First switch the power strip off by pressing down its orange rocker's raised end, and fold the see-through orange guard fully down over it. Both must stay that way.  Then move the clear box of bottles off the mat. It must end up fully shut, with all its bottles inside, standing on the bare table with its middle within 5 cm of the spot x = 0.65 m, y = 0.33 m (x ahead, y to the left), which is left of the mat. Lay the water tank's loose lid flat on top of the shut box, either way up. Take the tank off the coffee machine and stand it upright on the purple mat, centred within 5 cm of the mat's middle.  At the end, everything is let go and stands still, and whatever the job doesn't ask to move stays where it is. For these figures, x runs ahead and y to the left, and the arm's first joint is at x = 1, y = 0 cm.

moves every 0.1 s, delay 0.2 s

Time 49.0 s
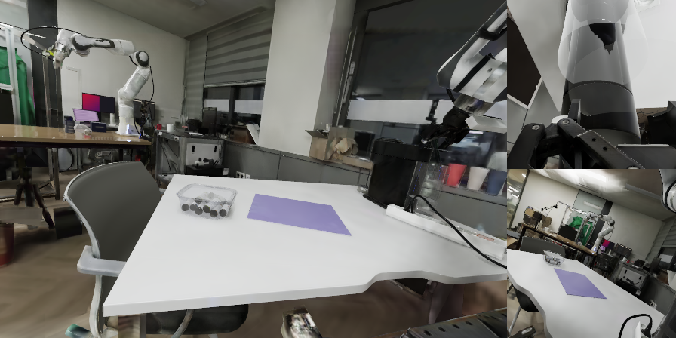C511 R671500448494586551401500488084e623409319

R492501485
R494503491
R496501494
R497498496
R497496497
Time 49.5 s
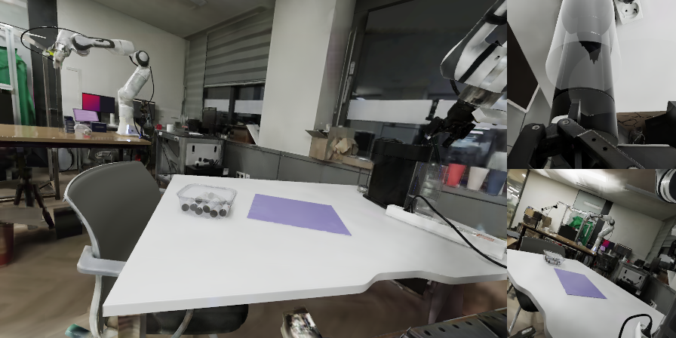C511 R668499443494587550401500487084e619404314

R498496498
R498497499
hold
hold
hold
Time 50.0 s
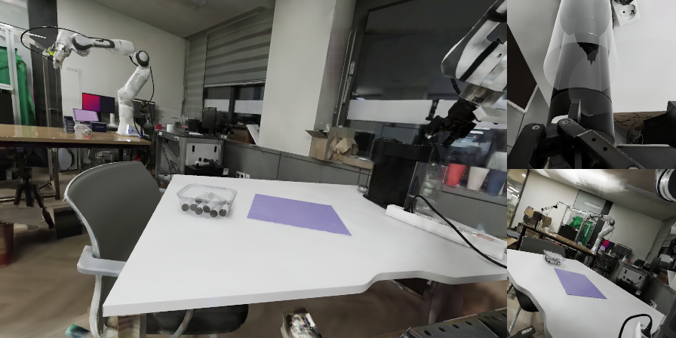C511 R667498442494587550401500487084e619403313

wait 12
R494503505500499500490e501502503
R475508515500495500490e499504508
R445515529500490500490e495507517
R407524544500483500490e490512527
R371532555500477499490e483516537
R400525545501483498490e487514531
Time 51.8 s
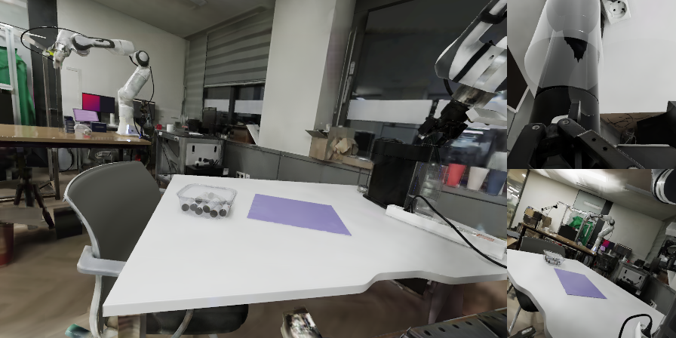C511 R655502446489587548402499479084e617404316

R382529545502480497490e483518536
R360536540502476496490e476523540
R392528531502481497490e481519532
R359535526502477497490e471524538
R333540513502473497490e461528539
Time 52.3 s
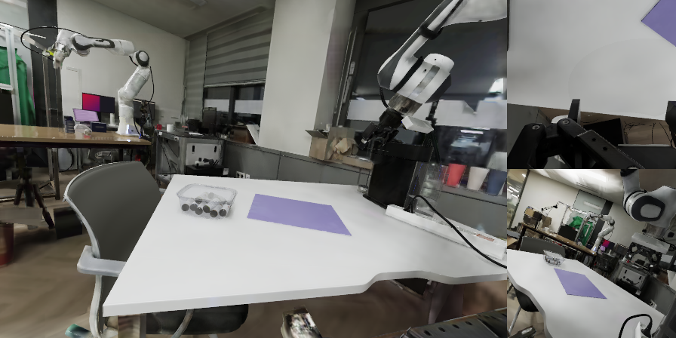C511 R610512459476588542411498455084e610408325

R371531510503480497490e469523531
R343537496503477499490e457527532
R399525498503485499490e471520522
R371532482503480499490e460525523
R345537463504475499490e449529522
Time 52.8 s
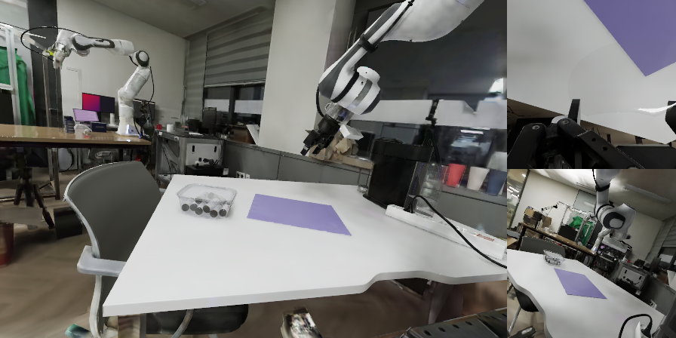C511 R553525458465588532429498429084e596415336

R376530470504480499490e458524517
R360534453504478500490e449528515
R363535441504478500490e447529511
R402526458504484500490e461523508
R401527449504484501490e459524505
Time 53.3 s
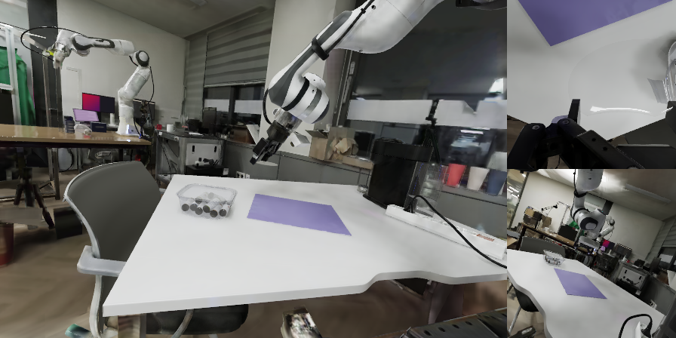C511 R502537441457588521453498412084e580422341

R411525448503485501490e461523502
R419522449503486501490e464521500
R437517461503489501490e471518500
R462510481504494501490e482513501
R483505499504498501490
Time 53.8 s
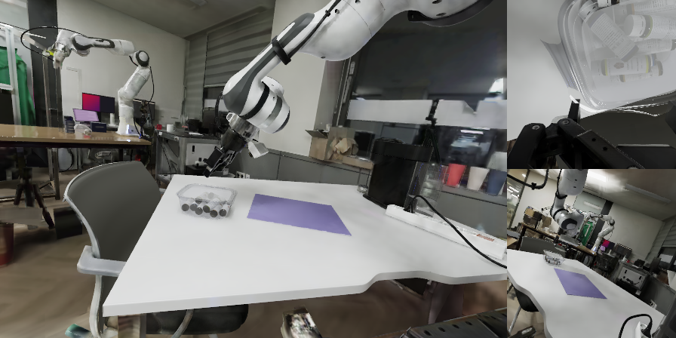C511 R464547415452587509476497403084e565429342

R495501509504500501490
R498500510503501500490
R497500508503500500490
R496501506
R496502504
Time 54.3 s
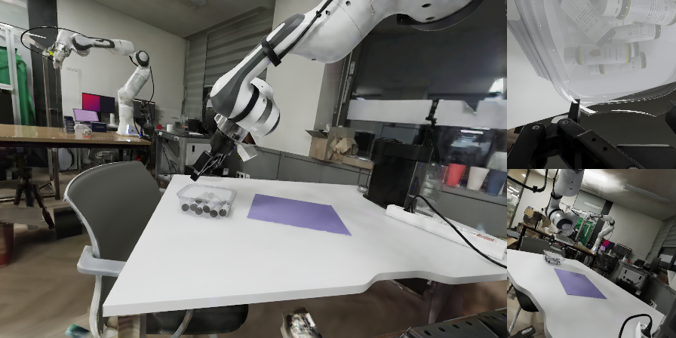C511 R460548414452587509478498403084e562430342

R497502503
R497501501
R498500500
R498499500
R498499499
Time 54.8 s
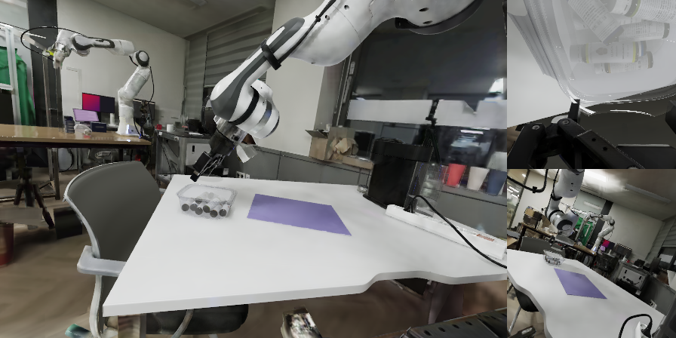C511 R460548415452587511478500403084e562432342

hold
hold
hold
hold
hold
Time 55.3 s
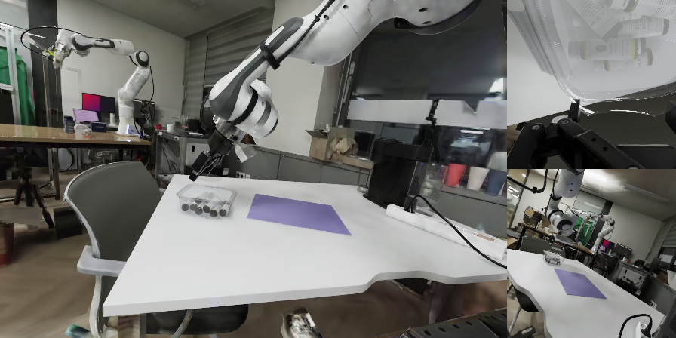C511 R459548415451587511478500403084e561432342

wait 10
R501506500
R501512500
R500518499
R499521500
R498521501
R497520502
R497515504
R497512504
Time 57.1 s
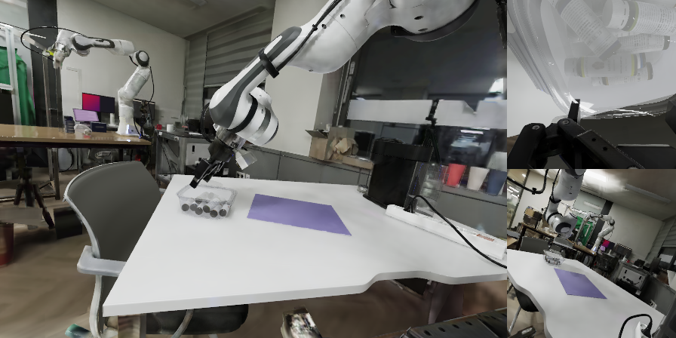C511 R460554414452587510477499403084e561434343

R497507505
R497506503
R497506502501498500514
R497506501501498500505
R498506501501498500505
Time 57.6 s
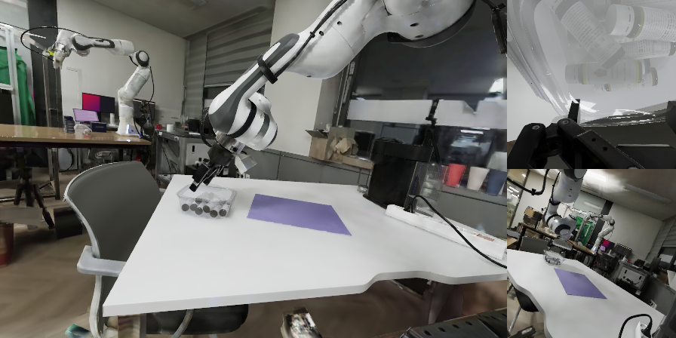C511 R460556415452587511476499403084e560437344

R498505501
R498503502
R499500503
R499498502
R500498501
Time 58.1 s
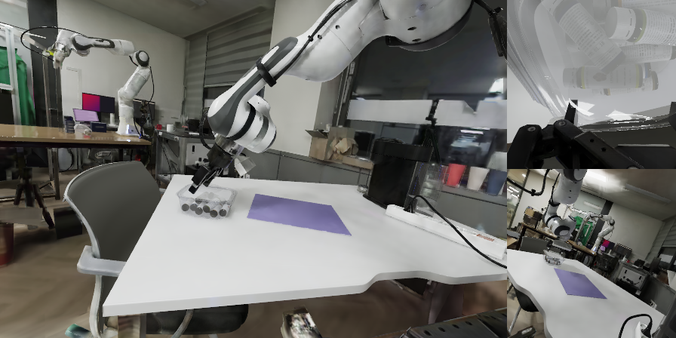C511 R459558415452587511477499403088e560438345

hold
hold
R494493500
R488487502
R490470501
R495456500
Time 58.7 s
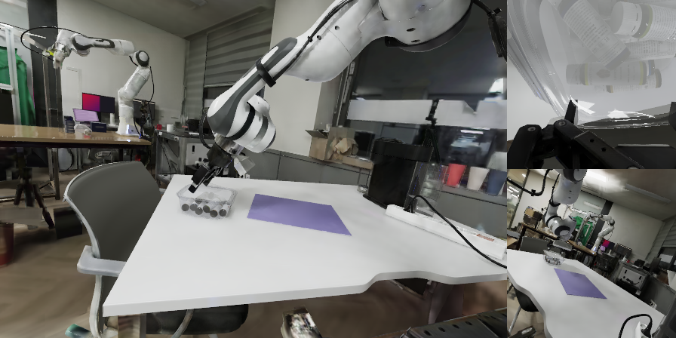C511 R459557415451587511478500403088e560438345

R508447496496506494460
R519442492493511489460
R527442488491515484460
R531443484491518481460
R535445482491519480470
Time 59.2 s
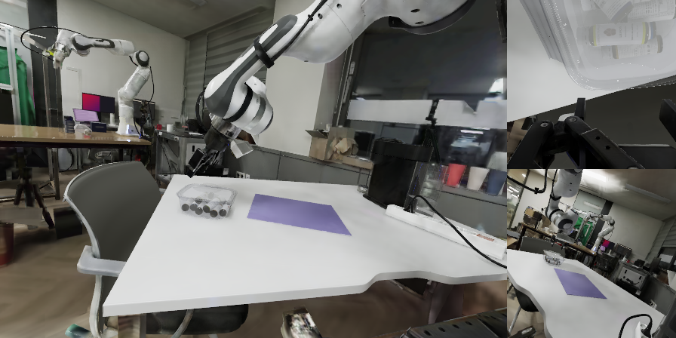C511 R456544418454588513474501403070e558431340

R537447483491520480480
R530464486493515486491
R522479490495510491500
R516494492496506495500
R513503492496505496500
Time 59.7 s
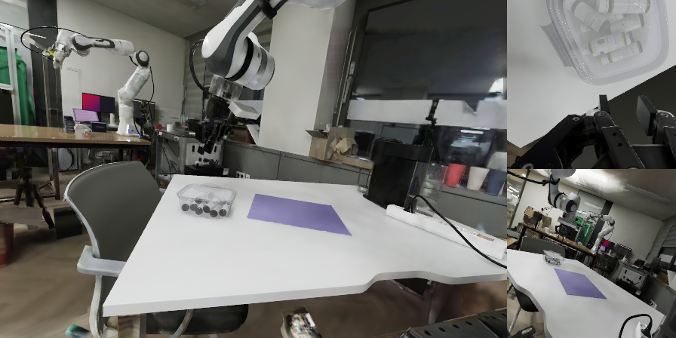C511 R464524415475596514456501410034e555418327

R511504492496504497500
R509503492497503497500
R507502493498502498500
R505500494
R503499496
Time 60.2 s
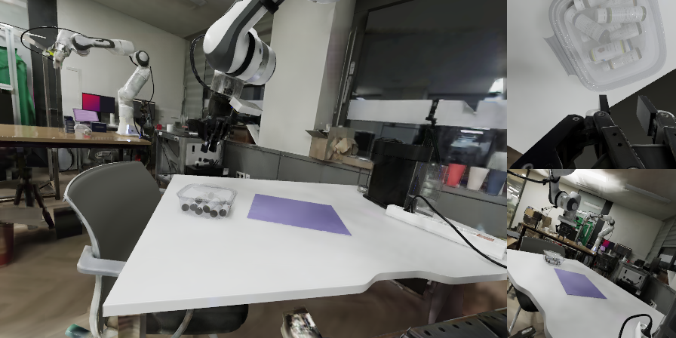C511 R466524414478597512454500411034e556417326

R503497497
R502496498
R502497499
R501498499
hold
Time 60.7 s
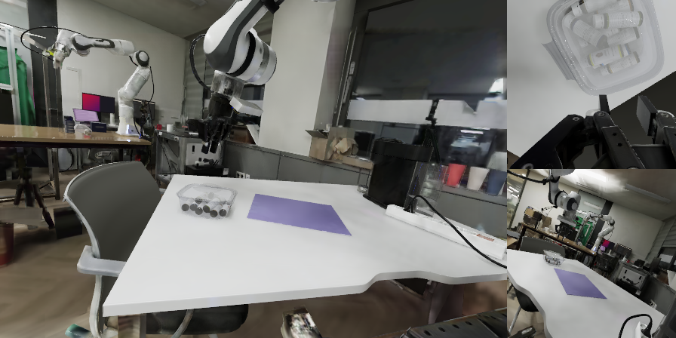C511 R467525413479597511453500412034e556417326

hold
hold
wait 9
R510500511500501500500e503501503
R543497538500506499500e512500509
R594492573500512498500e527499517
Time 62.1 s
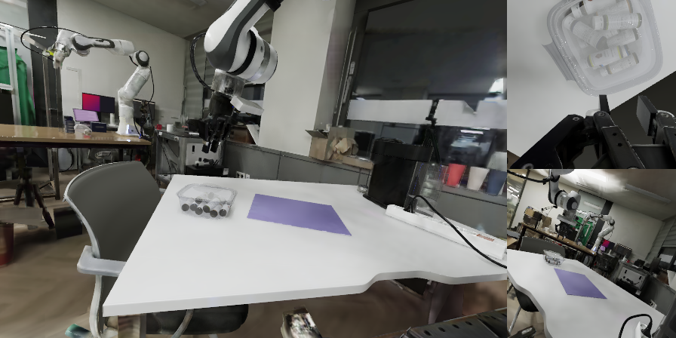C511 R468524413479597511453500412034e557416326

R585492565499511499500e526499516
R629486583498515499500e539498520
R589488553497510501500e528498513
R637482566497515501500e541497515
R597486543497510502500e530498510
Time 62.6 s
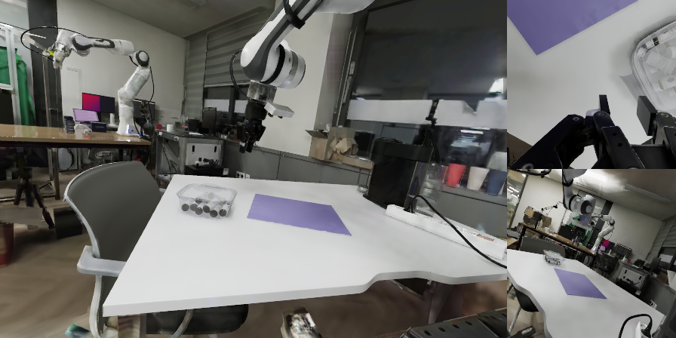C511 R500523437485598516440504420034e565415330

R657480552497516502500e546497511
R613485534497511503500e534498508
R670478533498517503500e550497507
R619483519498512503500e536498504
R669477510498517504500e550497501
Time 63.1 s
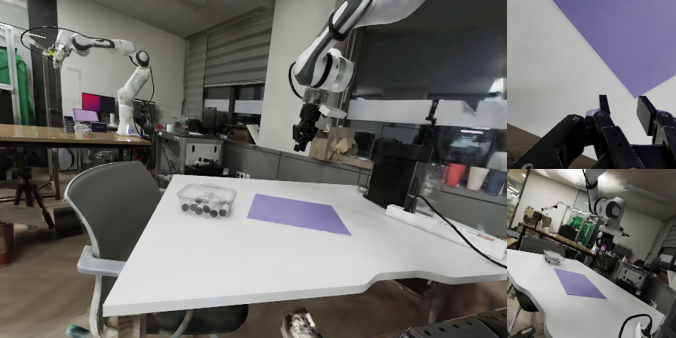C511 R559517457491598517423504436034e581414334

R615483503499511504500e535498500
R656477490500515505500e546497496
R604483490500510505500e532498496
R635478476500513505500e541498492
R644476463501514505500e543497489
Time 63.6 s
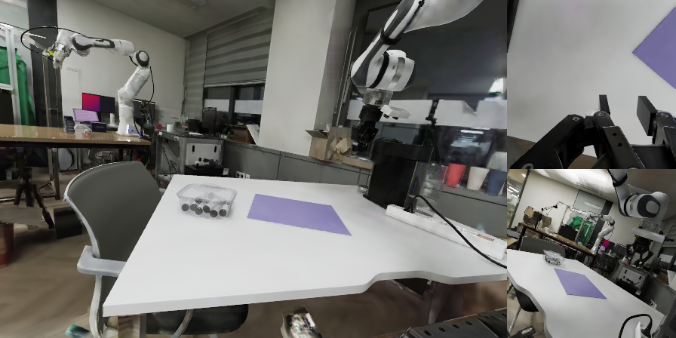C511 R614511458495598517412504453034e596413334

R607481470502510505500e533498491
R596481467502509505500e530498490
R559486477502505505500e520499493
R527491490502502504500e511501497
R506495500502499504500
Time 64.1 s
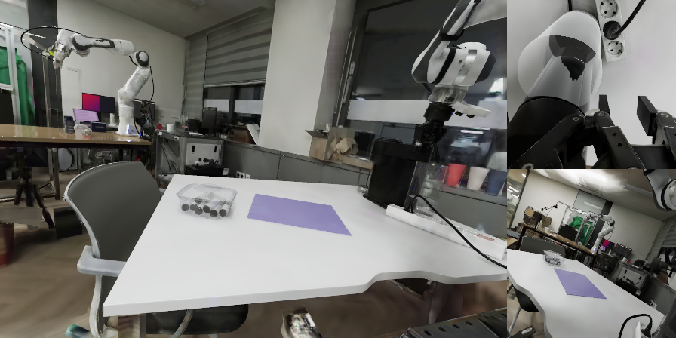C511 R666504443497598518404503471034e609411330

R493497506502498504500
R490498508502497504500
R491498508502497503500
R492498507502497503500
R494498506501498503500
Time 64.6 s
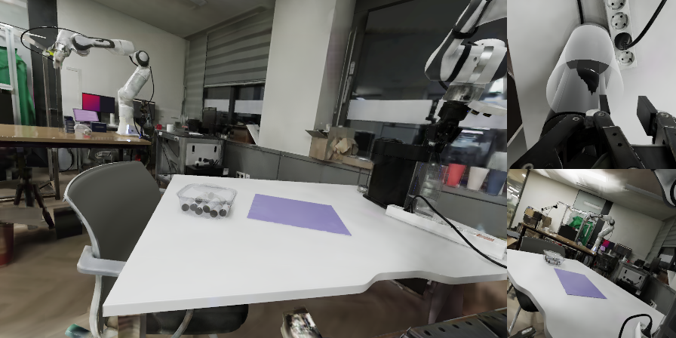C511 R669503441496598519404502472034e611411329

R496499504
R499500503
R502502502
R503503502
R503503501
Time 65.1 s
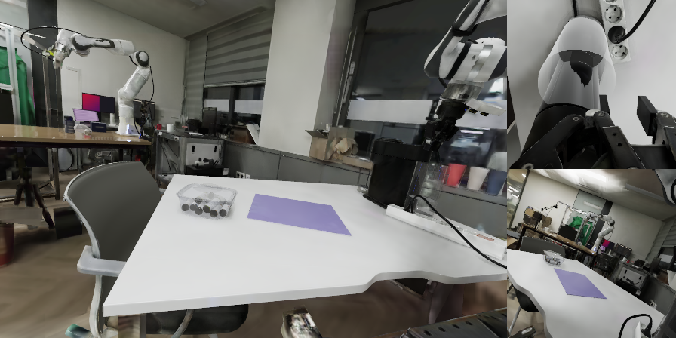C511 R667502443494598519405500470034e611411329

R502502501
hold
hold
hold
hold
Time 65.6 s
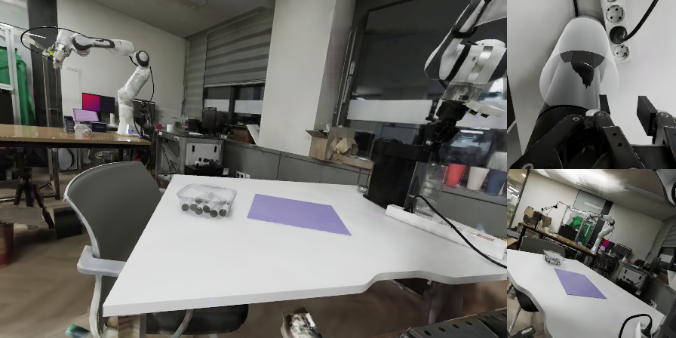C511 R668503443493598519405499470034e612412330

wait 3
R499515503
R498529506500502500500
R498528506
R500533509
R501534510502502498500
R501534511502502498500
R501535511502502498500
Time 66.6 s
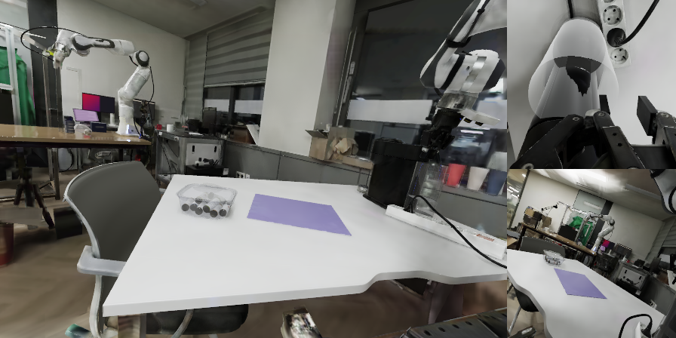C511 R666512444492598518404498471034e612415333

R501529509502502498500
R501522508502501498500
R502512507503501498500
R502505506503501498500
R503501505503501498465
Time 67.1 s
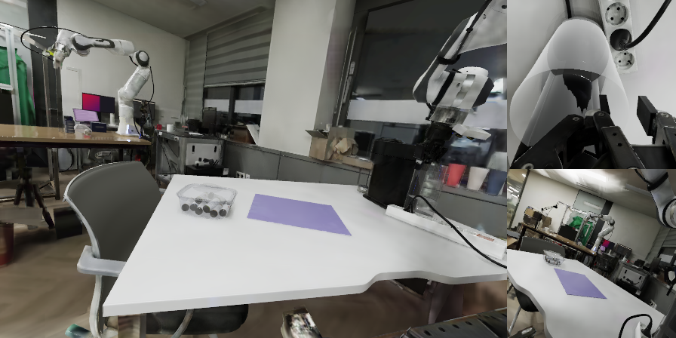C511 R666522446492598518404498471034e613419337

R502499504502501498465
R502500504502501498468
R502500504502501498479
R501500503502500499489
R498501501501500499493
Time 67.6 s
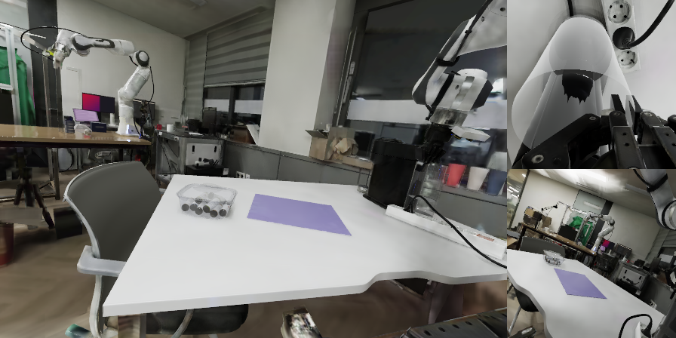C511 R667522447493598519404499472009e613420337

R498501501501500499494
R497501501501500499494
R497501501
R497501500
R498501499
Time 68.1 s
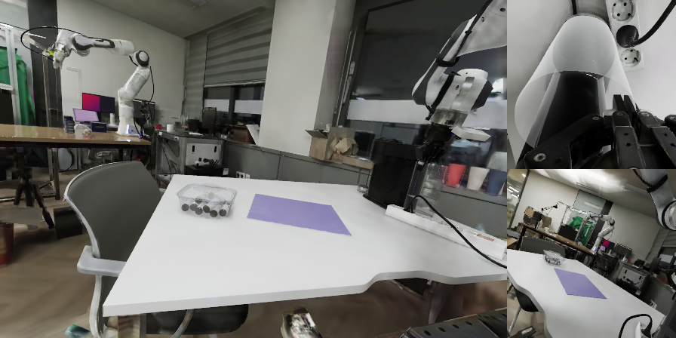C511 R667522448494598520404500472006e613420337

R498500498
R498490497
R498480497
R498470497
R498460497
R499447494
R498433492
